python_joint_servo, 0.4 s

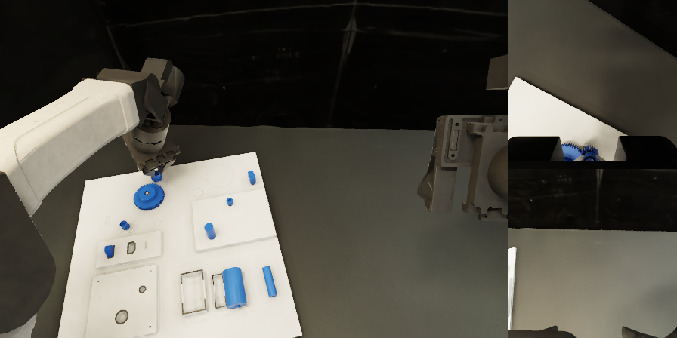R joints 1 72 70 -41 1 1, 336 -250 218, 73 -1 -68, -1 -100 0, 73. L joints -10 132 115 -57 -27 -44, 484 213 48, 31 40 -86, 62 -77 -13, 13. Camera 131 -18 539, 59 5 -80, 3 -100 -3
right.servo_j([0.009, 1.258, 1.229, -0.716, 0.018, 0.009])
right.gripper.move(0.073)
left.servo_j([-0.176, 2.312, 1.998, -0.987, -0.471, -0.760])
left.gripper.move(0.013)

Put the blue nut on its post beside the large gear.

left.servo_j([-0.166, 2.313, 2.028, -1.018, -0.488, -0.779])
left.gripper.move(0.000)
